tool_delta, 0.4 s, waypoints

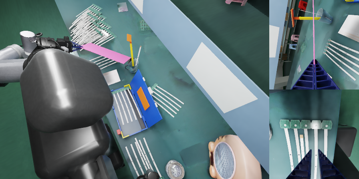R 64 919 -137, 3 100 -4, -89 1 -46, 19. L -357 697 639, 84 45 31, -25 82 -51, 3. Camera 969, 0 91 42, 100 0 0

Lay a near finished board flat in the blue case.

R512503502499502500501 L500500500500500500497
